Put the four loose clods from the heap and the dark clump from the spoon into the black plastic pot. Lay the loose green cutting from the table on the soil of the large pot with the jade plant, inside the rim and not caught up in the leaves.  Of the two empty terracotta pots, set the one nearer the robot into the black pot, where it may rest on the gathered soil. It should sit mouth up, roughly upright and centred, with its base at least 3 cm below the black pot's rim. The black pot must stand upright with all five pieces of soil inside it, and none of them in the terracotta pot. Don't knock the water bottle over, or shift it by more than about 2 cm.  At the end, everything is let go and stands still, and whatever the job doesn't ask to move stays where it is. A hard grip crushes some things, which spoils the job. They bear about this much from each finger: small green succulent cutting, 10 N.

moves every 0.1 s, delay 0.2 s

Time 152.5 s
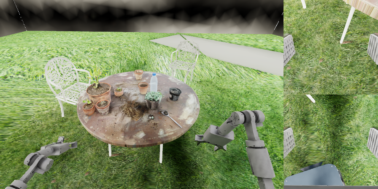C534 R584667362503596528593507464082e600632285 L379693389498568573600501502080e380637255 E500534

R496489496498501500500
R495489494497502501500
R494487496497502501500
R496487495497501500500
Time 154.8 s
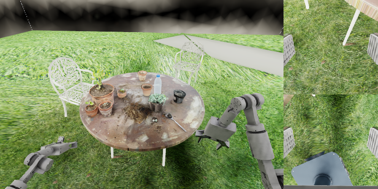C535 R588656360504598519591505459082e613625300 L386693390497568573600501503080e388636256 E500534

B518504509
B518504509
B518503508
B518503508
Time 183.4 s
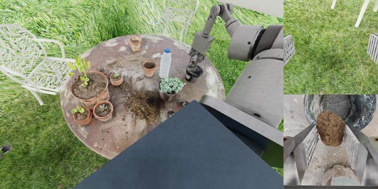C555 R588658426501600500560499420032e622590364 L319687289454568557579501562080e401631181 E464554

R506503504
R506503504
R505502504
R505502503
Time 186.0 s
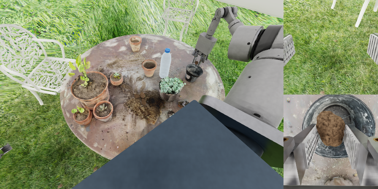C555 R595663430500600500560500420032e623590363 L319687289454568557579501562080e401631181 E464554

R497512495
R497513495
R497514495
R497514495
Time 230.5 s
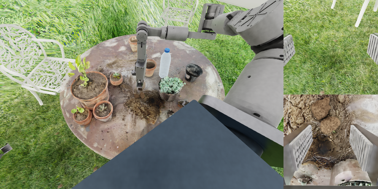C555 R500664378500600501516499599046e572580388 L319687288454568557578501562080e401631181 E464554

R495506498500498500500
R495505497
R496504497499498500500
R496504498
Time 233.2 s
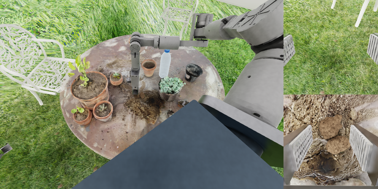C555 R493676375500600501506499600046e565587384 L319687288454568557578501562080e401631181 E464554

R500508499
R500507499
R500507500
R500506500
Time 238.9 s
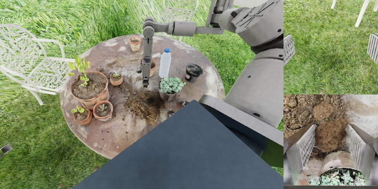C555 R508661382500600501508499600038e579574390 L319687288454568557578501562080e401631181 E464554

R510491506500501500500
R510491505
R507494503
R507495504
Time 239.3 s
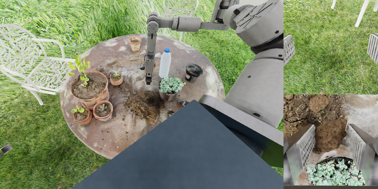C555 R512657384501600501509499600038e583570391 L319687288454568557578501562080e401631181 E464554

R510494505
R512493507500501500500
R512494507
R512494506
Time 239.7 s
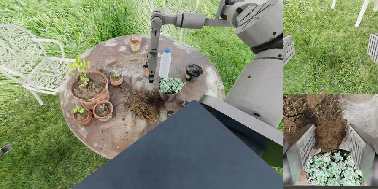C555 R516655386501600501509499600038e587566392 L319687288454568557578501562080e401631181 E464554

R512493506
R512493506500501500500
R508496504
R509498504
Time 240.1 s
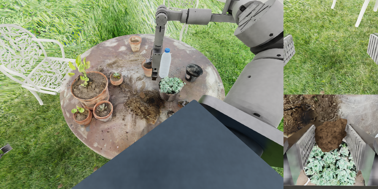C555 R520652388501600500510500599038e592562392 L319687288454568557579501562080e401631181 E464554

R511497506
R514496507500501500500e511483500
R513496506501501500495e511482500
R514497507501501499495
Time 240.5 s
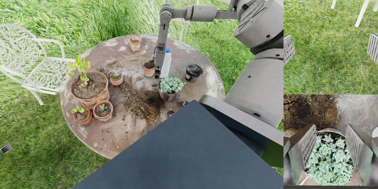C555 R524650390500600500511500599036e596558391 L319687288454568557579501562080e401631181 E464554

R500500500500500500495
R500500500500500500495
R501499501500500500495
R502499501500500500495
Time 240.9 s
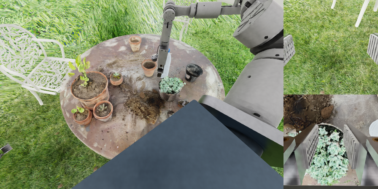C555 R527650392500600501511499599030e598554391 L319687288454568557578501562080e401631181 E464554

R500500500500500500495
R500500500500500500495
R500500500500500500495
R501500501500500500495
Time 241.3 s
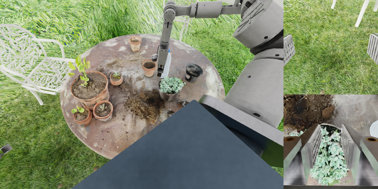C555 R527649392500600501512499599022e599553391 L319687288454568557579501562080e401631181 E464554

R500500500500500500495
R500500500500500500495
R500500500500500500495
R500500500500500500495
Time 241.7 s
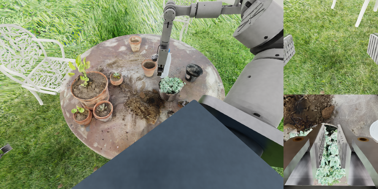C555 R527649392500600501511499599015e599553391 L319687288454568557579501562080e401631181 E464554

R500500500500500500495
R500500500500500500495
R500500500500500500495
R500500500500500500495
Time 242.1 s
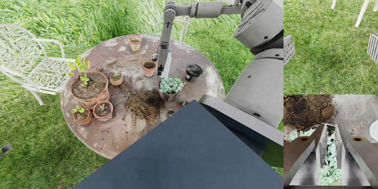C555 R527649392500600501511499599007e599553391 L319687288454568557579501562080e401631181 E464554

hold
hold
R498506500499504498540
R495511500497508496540
R494509499497506497539
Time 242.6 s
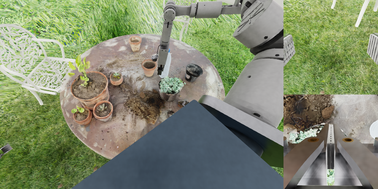C555 R527650392501600501513499599003e598554391 L319687288454568557579501562080e401631181 E464554

R494509500498506497519
R494512501498508496506
R492513500497508496500
R494510500498506497500
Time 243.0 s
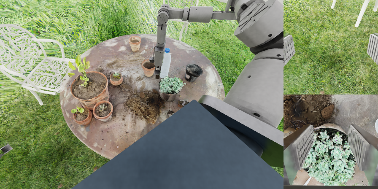C555 R525655393507600496525502597043e591561392 L319687288454568557578501562080e401631181 E464554

R495510500498506497500
R495513499498507496500
R494514499498508496500
R495513499498508496500
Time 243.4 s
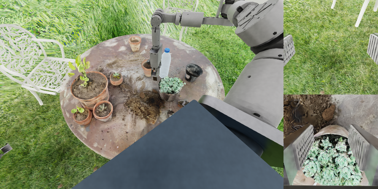C555 R524659393511599493533503594043e586566392 L319687288454568557578501562080e401631181 E464554

R497507500499504498500
R497508499499503498500
R498512500499505497500
R497514499499506497500
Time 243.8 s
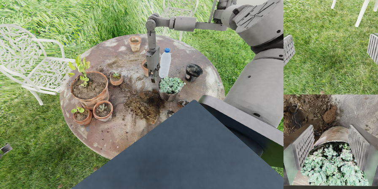C555 R522664393515598490542503591043e580571391 L319687288454568557578501562080e401631181 E464554

R498513499499505497500
R498512499499504498500
R498510499499504498500
R500509499500504498500
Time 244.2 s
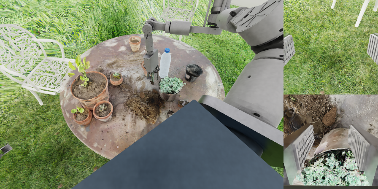C555 R522669393519597487549502587043e576575390 L319687288454568557578501562080e401631181 E464554

R500508499
R501508499500502499500
R500507499
R500506499499502499500
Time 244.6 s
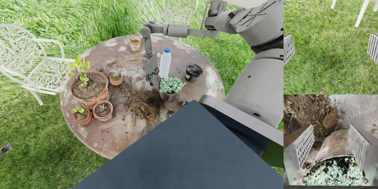C555 R521672393520597487553501585043e574577389 L319687288454568557578501562080e401631181 E464554

R501506499
R500506499
R500505500500501499500
R500504500
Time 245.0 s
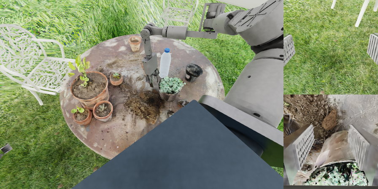C555 R522675392521597485555501584043e573579388 L319687288454568557578501562080e401631181 E464554

R500504499500501500500
R500504499500502500500
R501504500
R501504500
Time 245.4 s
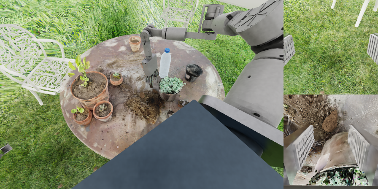C555 R522677392522596485556500583043e572580388 L319687288454568557578501562080e401631181 E464554

R500504499500501499500
R500504499
R500504500
R500504500500501500500
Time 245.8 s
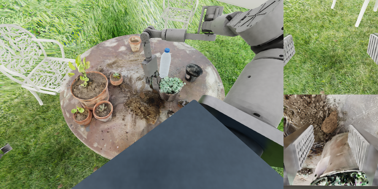C555 R522679392522596485557500582043e572581387 L319687288454568557578501562080e401631181 E464554

R500503499
hold
hold
hold
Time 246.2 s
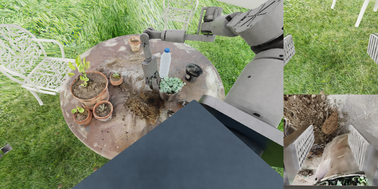C555 R522680392522596485558500581043e572582387 L319687288454568557578501562080e401631181 E464554

hold
R502505500497502502500
R503510500493504504500
R504509500494504503500
R503507499496503502500
R502508498496502503500
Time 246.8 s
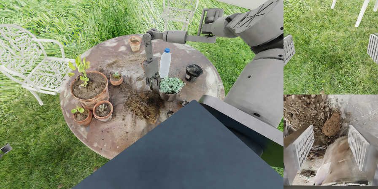C555 R523683392519596478561506579043e573583386 L319687288454568557578501562080e401631181 E464554

R502508499496502503500
R503507499496502502500
R502507499496502502500
R502506499497502502500
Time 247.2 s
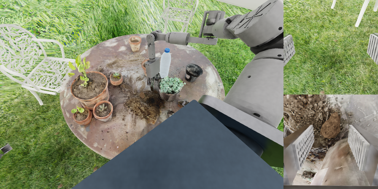C555 R524686391514595472563513576043e575584386 L319687288454568557578501562080e401631181 E464554

R501505499497501502500
R501503500
R501503500
R500504499
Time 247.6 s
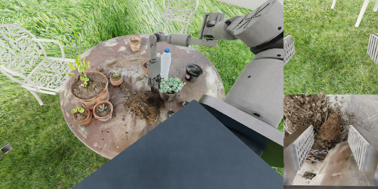C555 R525688391511594467564518574043e575586385 L319687288454568557578501562080e401631181 E464554

R500504498
R500503498
R501503499
R501504499
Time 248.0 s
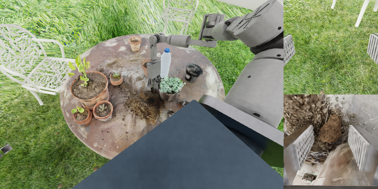C555 R524689390511594467564519574043e575586384 L319687288454568557578501562080e401631181 E464554

R500504498
R500504498
R501504499
R501504499
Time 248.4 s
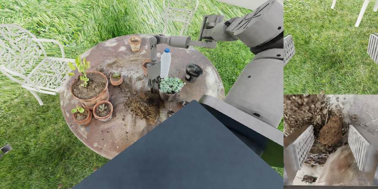C555 R524691390511594467564519574043e575587384 L319687288454568557578501562080e401631181 E464554

R500504499
R500503499
R500501499500501500495
R501500499500501500495
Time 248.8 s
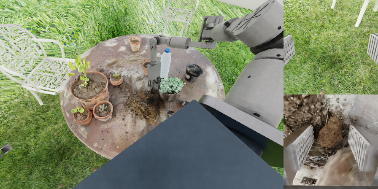C555 R524692390510594467564519574043e574588383 L319687288454568557578501562080e401631181 E464554

R501501500500500500495
R501501500500500500495
R501500500500500500495
R501500500500500500495
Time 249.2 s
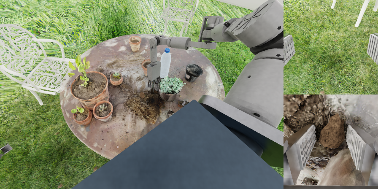C555 R524692389510594467564520574038e575588383 L319687288454568557578501562080e401631181 E464554

R501501500500500499495
R501501500500500499495
R500500500500500500495
R501500500500500500495
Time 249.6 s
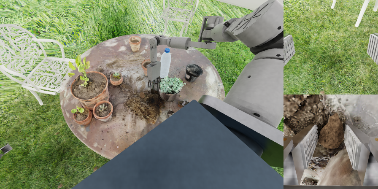C555 R524692390510594467564519574031e575588383 L319687288454568557578501562080e401631181 E464554

R501501500500500500495
R500501499500500500495
R501500500500500500508
hold
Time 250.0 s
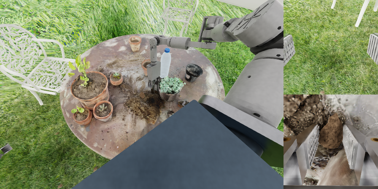C555 R524692389510594466564520574029e575588383 L319687288454568557578501562080e401631181 E464554

hold
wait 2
R500495502
R500489504
R499487505
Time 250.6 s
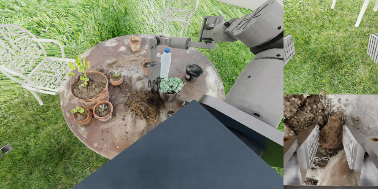C555 R524692389510594466564520574029e575588384 L319687288454568557578501562080e401631181 E464554

R498487506
R498487505
R499492504
R500492503
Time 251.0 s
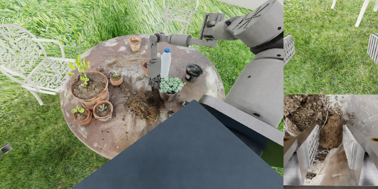C555 R524687391511594466565519574029e575586385 L319687288454568557578501562080e401631181 E464554

R499488503
R499486505
R499486505
R499487504
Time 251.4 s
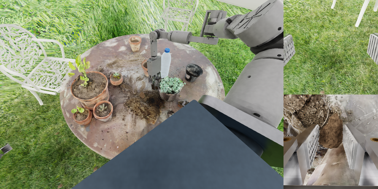C555 R524683392511594466565519574029e576583386 L319687288454568557578501562080e401631181 E464554

R499486505
R499486505
R499491503
R499491502501500500500
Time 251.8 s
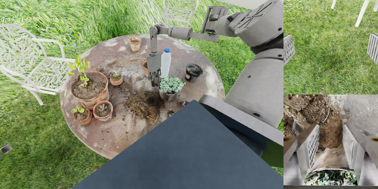C555 R524677394511594466565519574029e576580387 L319687288454568557578501562080e401631181 E464554

R500488501
R500486501502500500500
R500486501
R500486501501499501500
